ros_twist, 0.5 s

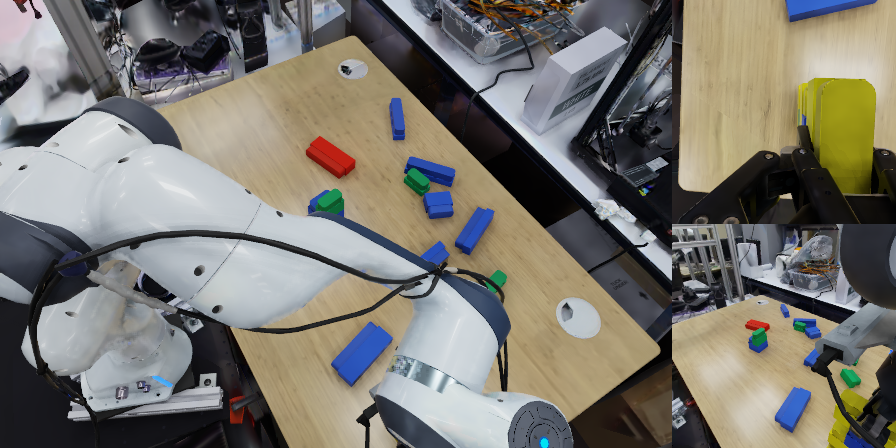R 413 -339 192, -6 24 -97, 98 22 -1, 32. Camera 244 -407 978, 19 50 -85, 94 -35 0

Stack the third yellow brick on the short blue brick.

twist: {linear: {x: 0.001, y: -0.001, z: -0.012}, angular: {x: 0.00, y: 0.00, z: 0.00}}
gripper: {position: 0.000}
